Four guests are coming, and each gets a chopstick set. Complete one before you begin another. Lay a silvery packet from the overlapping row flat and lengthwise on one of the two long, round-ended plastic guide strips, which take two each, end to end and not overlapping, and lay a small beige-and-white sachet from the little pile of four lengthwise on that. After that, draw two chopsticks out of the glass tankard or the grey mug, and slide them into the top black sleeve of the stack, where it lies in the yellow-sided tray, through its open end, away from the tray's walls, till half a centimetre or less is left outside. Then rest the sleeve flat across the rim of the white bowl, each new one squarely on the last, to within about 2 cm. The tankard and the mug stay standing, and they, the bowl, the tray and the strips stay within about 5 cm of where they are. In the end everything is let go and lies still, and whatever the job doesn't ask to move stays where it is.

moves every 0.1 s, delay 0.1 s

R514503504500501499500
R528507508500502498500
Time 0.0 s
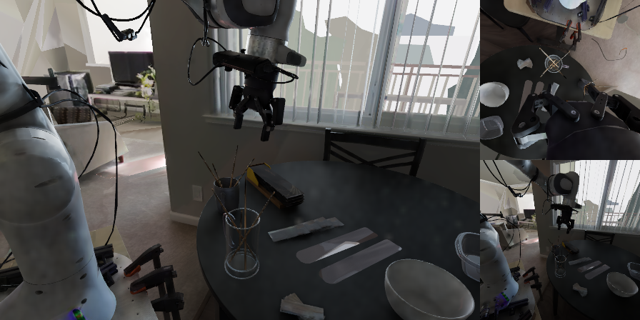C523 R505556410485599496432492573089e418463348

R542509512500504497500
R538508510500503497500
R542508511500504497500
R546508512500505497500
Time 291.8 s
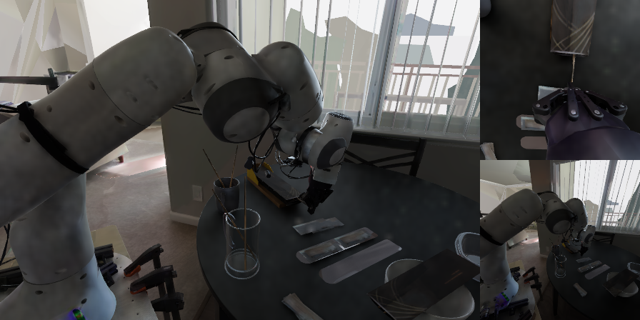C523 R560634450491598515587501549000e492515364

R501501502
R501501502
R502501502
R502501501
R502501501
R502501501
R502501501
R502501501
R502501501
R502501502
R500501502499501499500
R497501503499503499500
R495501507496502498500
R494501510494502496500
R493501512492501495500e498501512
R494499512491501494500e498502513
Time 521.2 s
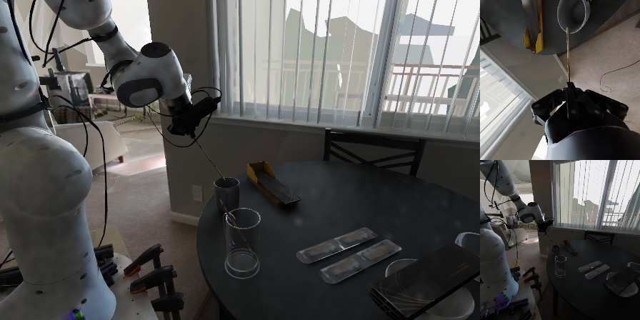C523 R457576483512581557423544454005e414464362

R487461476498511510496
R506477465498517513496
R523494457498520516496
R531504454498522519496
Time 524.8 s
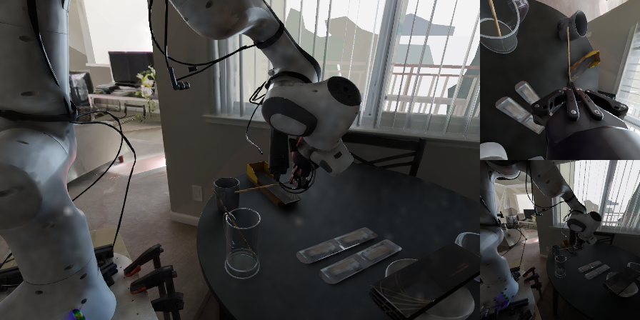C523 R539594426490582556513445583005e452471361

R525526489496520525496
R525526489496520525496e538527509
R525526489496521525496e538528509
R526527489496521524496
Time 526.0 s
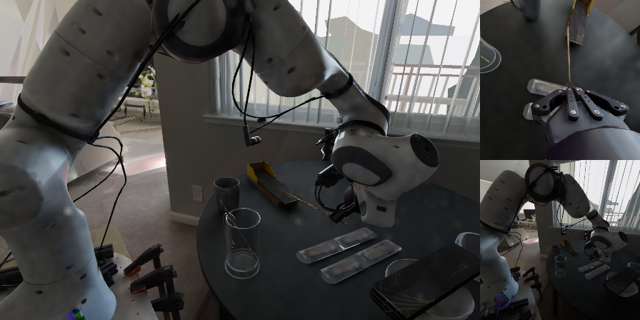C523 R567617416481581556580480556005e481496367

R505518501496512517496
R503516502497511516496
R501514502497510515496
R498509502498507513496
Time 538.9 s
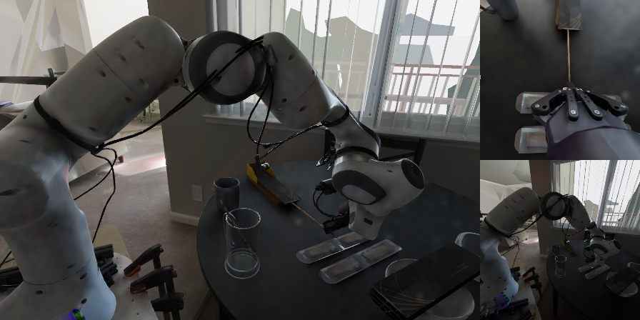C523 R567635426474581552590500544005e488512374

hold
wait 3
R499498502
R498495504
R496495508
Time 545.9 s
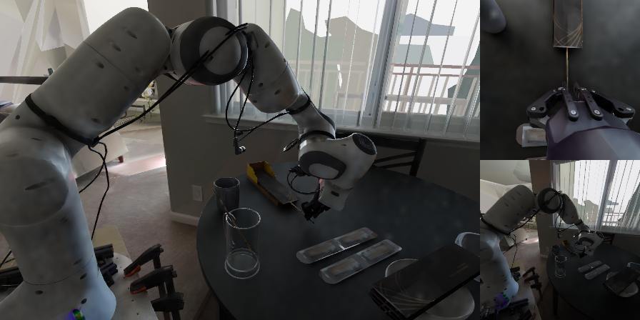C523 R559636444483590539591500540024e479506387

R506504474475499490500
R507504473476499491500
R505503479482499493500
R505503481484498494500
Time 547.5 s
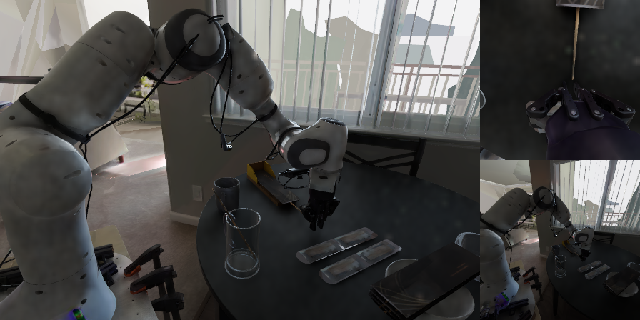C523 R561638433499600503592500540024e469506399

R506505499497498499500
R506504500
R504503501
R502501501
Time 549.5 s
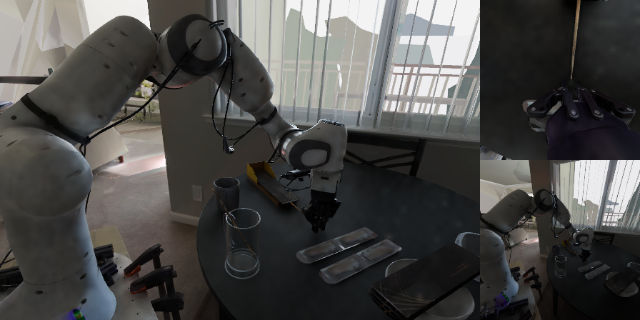C523 R563640433500600499591500541024e469508401

R496499506500499500476
R495500509500499500479
R493500512500499500489
R493499514
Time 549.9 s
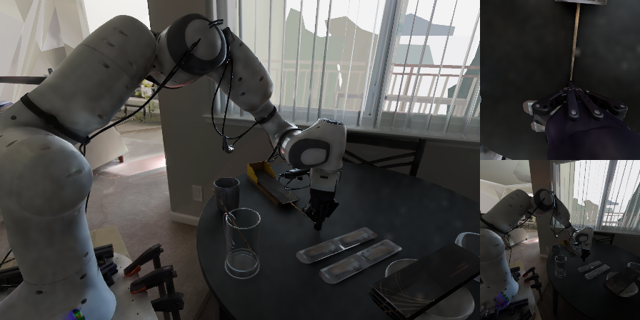C523 R562639434500600499591500542001e469508401

R492499516
R493498516
R493498516
R494499516
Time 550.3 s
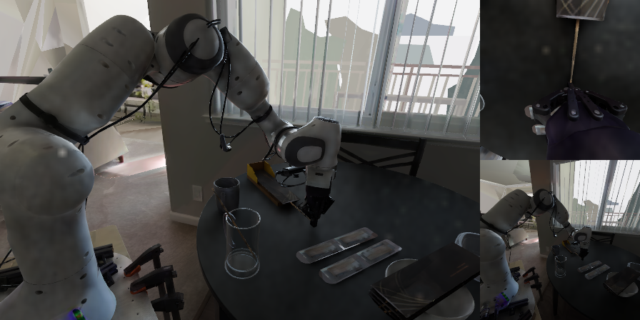C523 R560639438500600500591500542000e467508402

R494500515
R495501515
R495501515
R495501515
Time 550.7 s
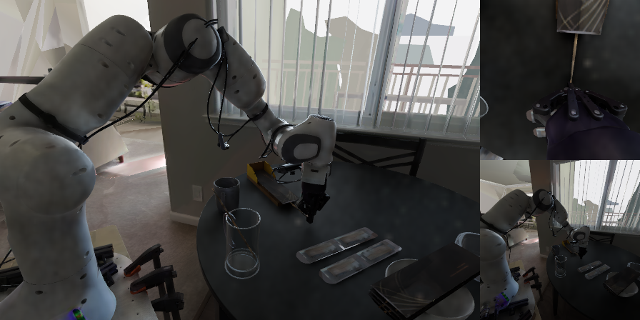C523 R558638442500600500591500542000e466508403

R496502515
R497502512
R498503511
R499503510
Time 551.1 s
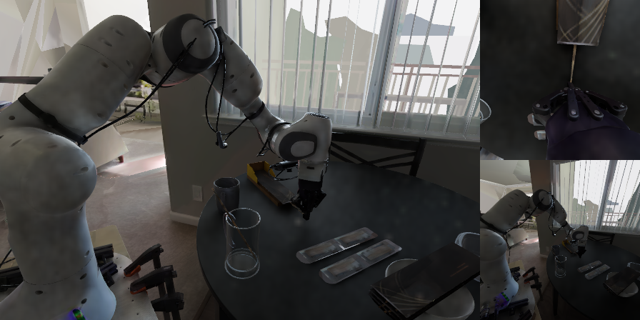C523 R556638446500600500591500542000e465508404

R499504509
R499504509
R500504509
R501504507
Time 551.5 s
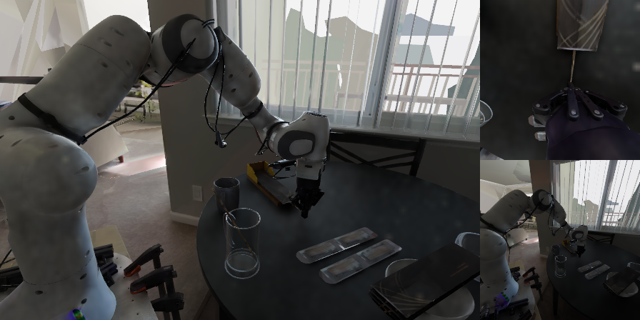C523 R555637448500600500591500542000e464508405

R502505505
R502505504
R502505503
R502505503
R502505503
R503505502
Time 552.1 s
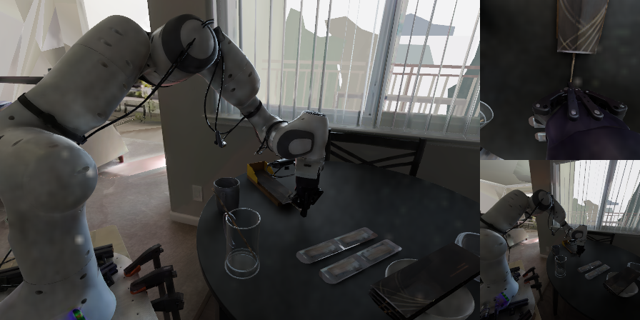C523 R554637449500600500591500542000e464508405

R503505502
R503504501
R502503500
hold
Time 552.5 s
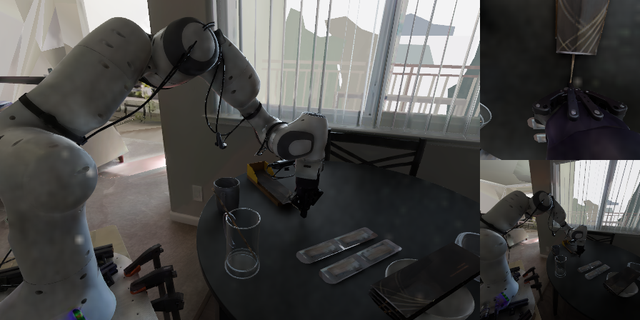C523 R554639450500600499591500542000e464509406

hold
hold
hold
hold
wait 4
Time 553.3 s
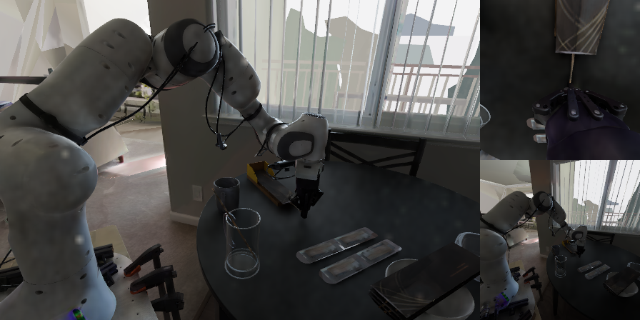C523 R555639449500600499591500542000e465510406

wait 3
R498499502500502500500
R497499504500504500500
R495499509500503500500
R493499513
R491499516
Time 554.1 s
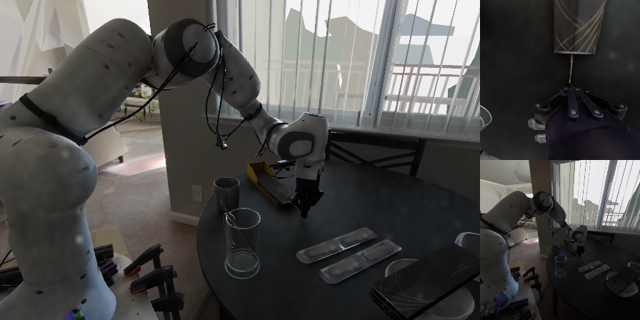C523 R555639450500600499592500540000e464510406

R491500518
R491501517
R492502517
R492502516
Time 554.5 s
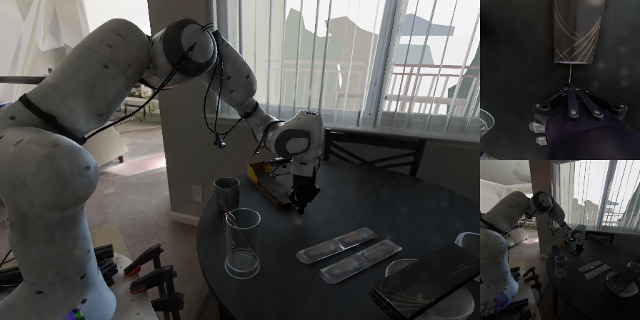C523 R553638454501600500592500540000e463510407

R493503516
R493504516500499500500
R493505515
R495505513
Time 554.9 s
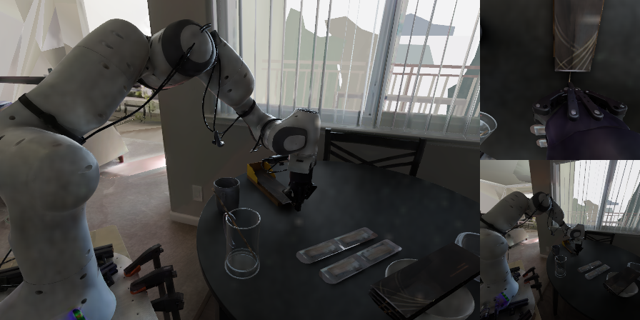C523 R551637458500600500592499540000e462510408

R496505512
R496505512
R496505511
R495505510
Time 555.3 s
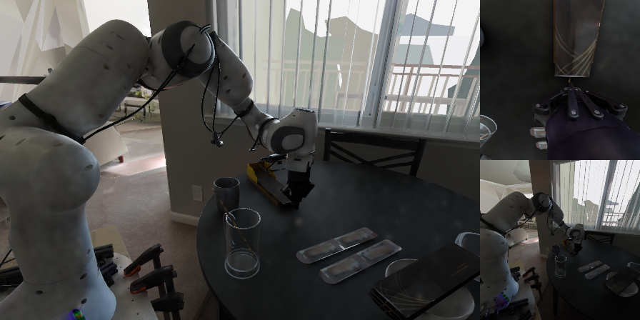C523 R550637461501600501592499540000e461510409

R495505510
R496505508
R497505506
R498504504
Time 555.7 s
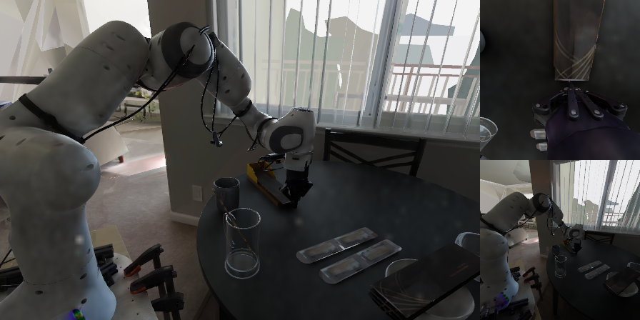C523 R549638463501600501591499540000e461511409

R498504503
R499504503
R499503502
R500502501
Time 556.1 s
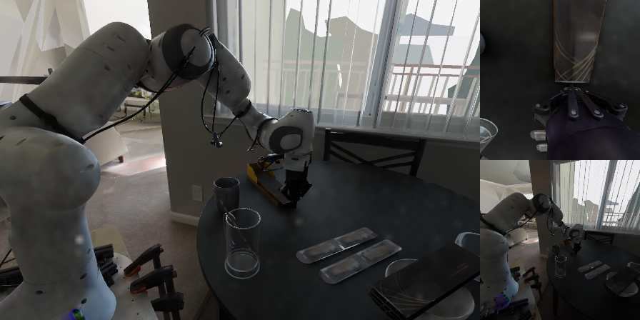C523 R548638463500600500592500540000e461512410

hold
hold
hold
R501498499
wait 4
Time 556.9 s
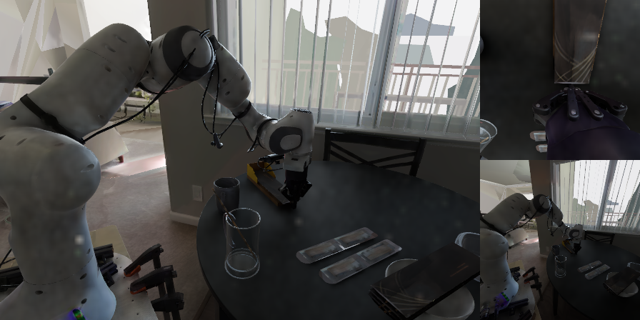C523 R549639464500600500591500540000e461512410

hold
hold
R502495493500499500540
R504490487500499500540
R503481481501491501539
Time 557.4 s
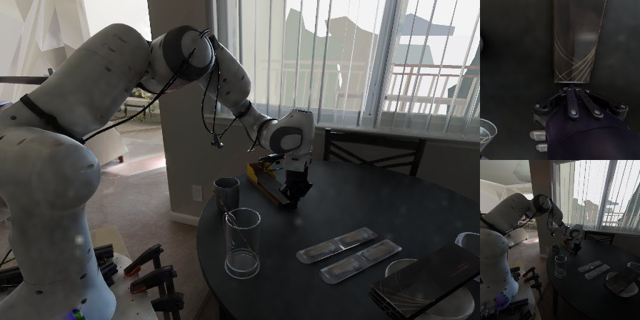C523 R549639463501600500592499540008e461512410

R499473478503483502530
R492467477504476503521
R486463477506473503512
R479462479507471503500
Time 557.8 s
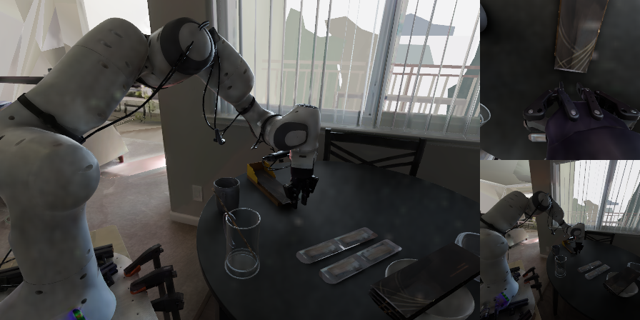C523 R552633458501600500585499553041e461508407

R475462481507470503500
R474462482507470502500
R474463483508470501500
R474464483508470501500
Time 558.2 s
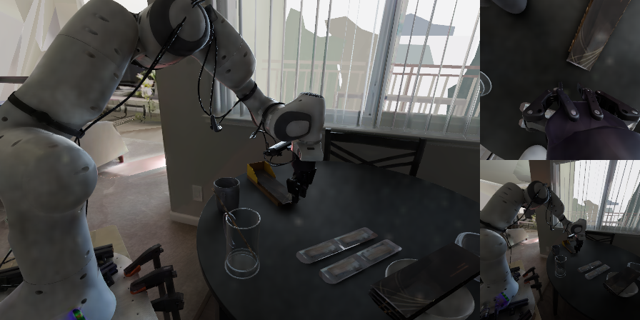C523 R549623453498600504568498574043e461498400

R474464482508470500500
R475464482508470499500
R475464482508470498500
R474464483508470498500
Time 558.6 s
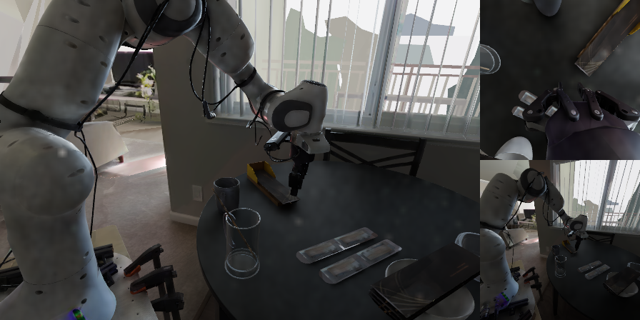C523 R545613449496599509545494589043e458489392

R474464483508470498500
R474465483508470497500
R474465482508470497500
R473465482508470497500
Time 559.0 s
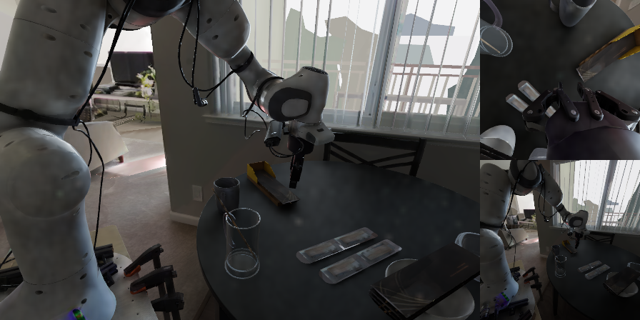C523 R541604445494599514518487597043e455481384

R473464482508470497500
R473464482508471496500
R474465483508471496500
R473466483508471495500
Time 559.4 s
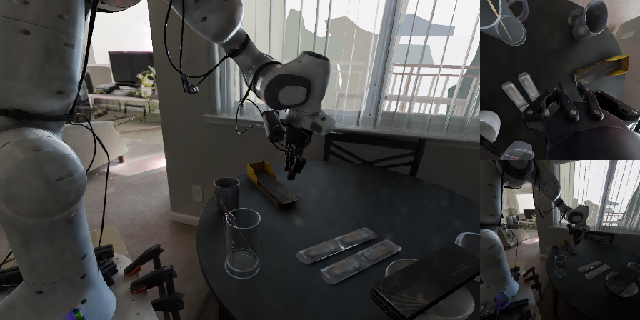C523 R537594441492598519490481598043e450475376

R473467483509471495500
R473468482509471495500
R472468482509471494500
R471469482510471494500
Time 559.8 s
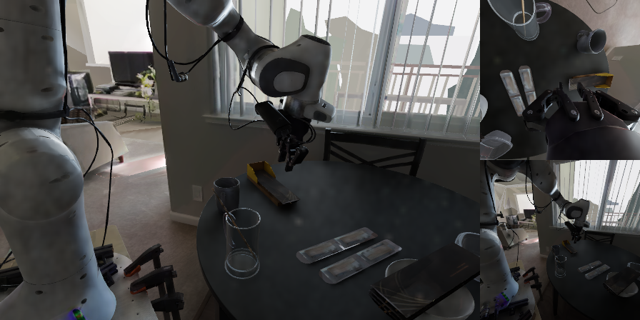C523 R532585436491597522463476590043e444470369

R470470482510472494500
R469472481511472494500
R469474481511472493500
R468476480512472493500
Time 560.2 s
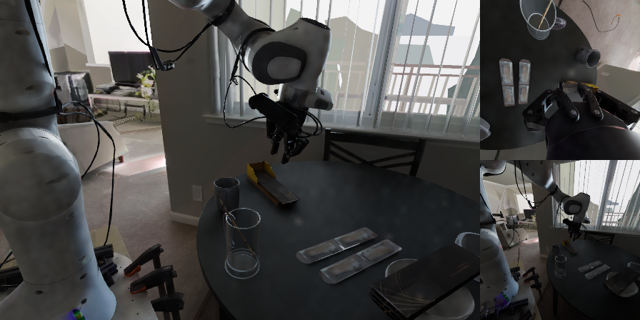C523 R527576431489596526439473575043e437466361

R467477479512473492500
R467479478512473492500
R467481477512473491500
R466484476512473491500
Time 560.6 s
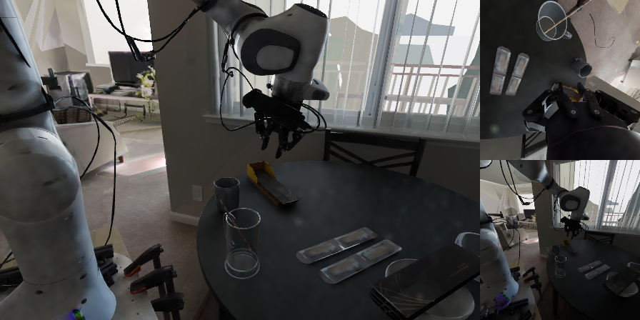C523 R520570425487594530420472553043e429464354

R466486476512473491500
R466488475513473491500
R466490475513474490500
R466493475513474489500
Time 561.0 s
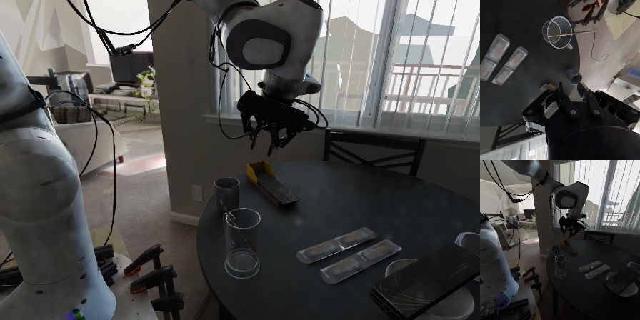C523 R512566417484593534407474528043e421463346

R465495475513474489500
R465497475513474489500
R466499475513474488500
R467501474513474487500
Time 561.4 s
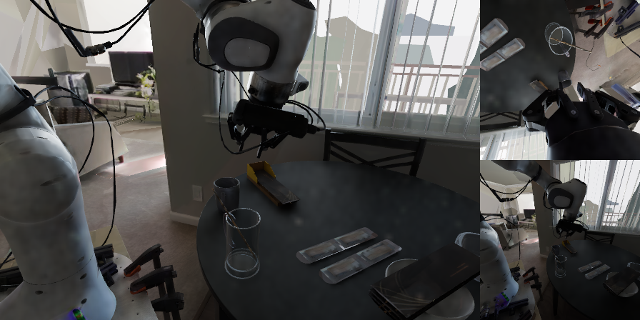C523 R504565410482590539402480501043e413463338

R467503474513474487500
R467505473512475486500
R467506473512475486500
R468507474512475485500
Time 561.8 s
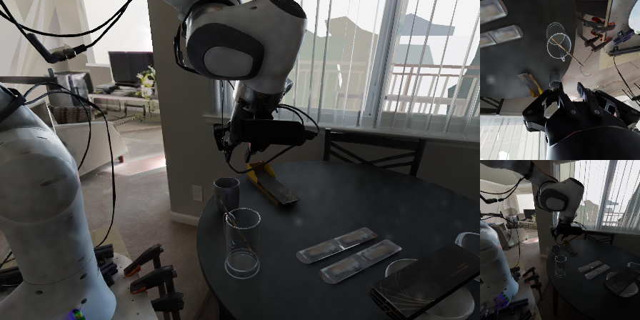C523 R496566402481588544403491475043e406466330

R468508474513475485500
R469510475513475485500
R469511476513475484500
R477507484511482488500
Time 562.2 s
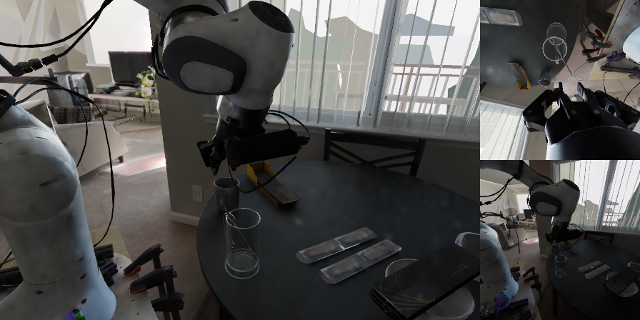C523 R489569393479586547412504453043e398469322

R479507487510483488500
R481506488510484488500
R482508488509485488500
R486506492508489491500
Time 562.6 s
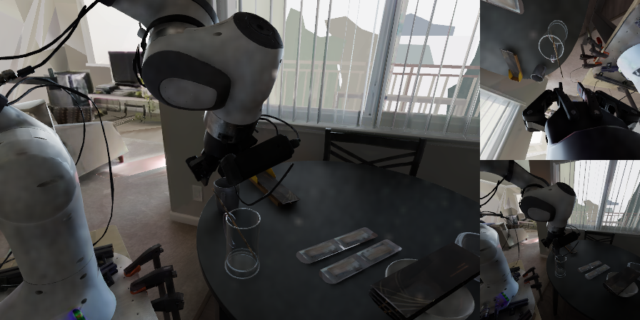C523 R484571388478584550422516440043e393473317

R487505493507491492500
R489504495507491492500
R490504495506491492500
R490504495506492492500
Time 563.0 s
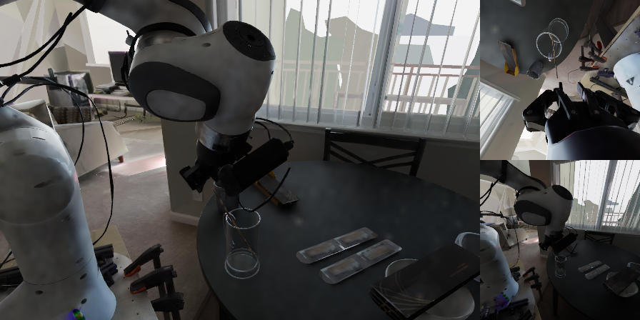C523 R481573385478582552428522434043e389476314

R490504495506492493500
R490504495506492493500
R491504496506493493500
R493503498505495494500
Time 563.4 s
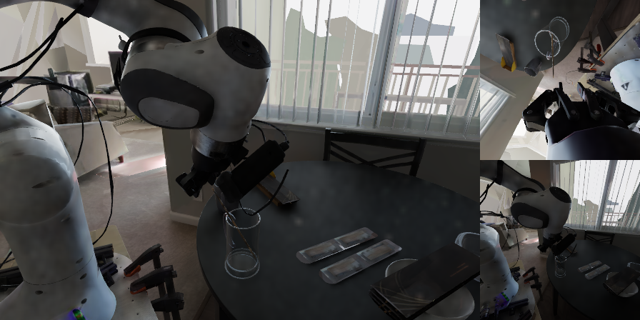C523 R479574383477582553434527430043e387477313

R495501500505497495500
R496500502504498496500
R497500502504498496500
R497501502503498496500
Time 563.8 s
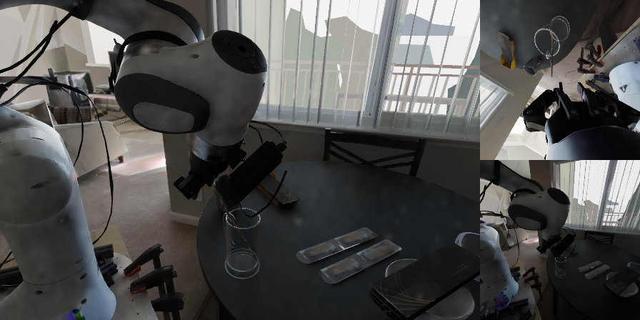C523 R478575382477581554436529429043e386479312

R498501502503498497500
R498501502503499497500
R500500501502500498500
hold
